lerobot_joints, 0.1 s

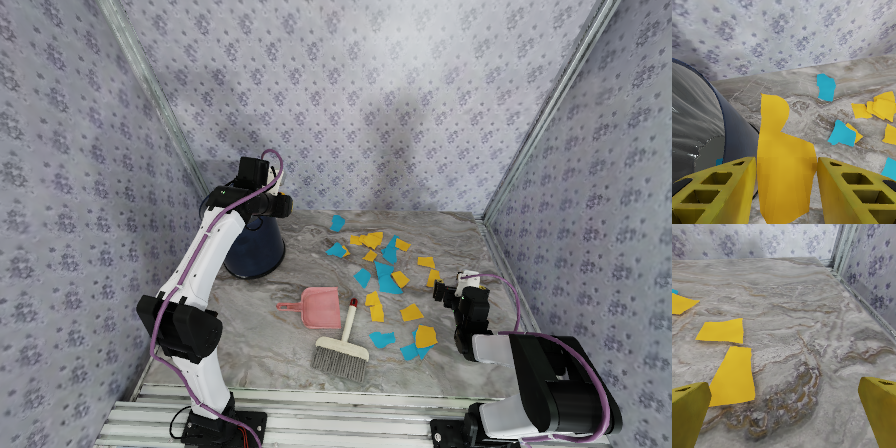R joints 0 89 20 46 12 0, 375 -345 76, 90 -22 -39, -20 -98 7, 93. L joints -13 109 120 -55 0 -1, 496 207 301, 70 -13 -70, -18 -98 1, 37. Camera -65 9 831, 68 4 -73, 4 -100 -2
{"right_j1.pos": -0.4, "right_j2.pos": 88.5, "right_j3.pos": 19.7, "right_j4.pos": 45.7, "right_j5.pos": 11.8, "right_j6.pos": 0.3, "right_grip.pos": 100, "left_j1.pos": -12.5, "left_j2.pos": 108.5, "left_j3.pos": 119.5, "left_j4.pos": -55.2, "left_j5.pos": 0.0, "left_j6.pos": -1.1, "left_grip.pos": 39}

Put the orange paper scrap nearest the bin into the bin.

{"right_j1.pos": -0.4, "right_j2.pos": 88.5, "right_j3.pos": 19.7, "right_j4.pos": 45.7, "right_j5.pos": 11.8, "right_j6.pos": 0.3, "right_grip.pos": 100, "left_j1.pos": -7.5, "left_j2.pos": 104.5, "left_j3.pos": 122.3, "left_j4.pos": -57.3, "left_j5.pos": -0.3, "left_j6.pos": -0.9, "left_grip.pos": 35}
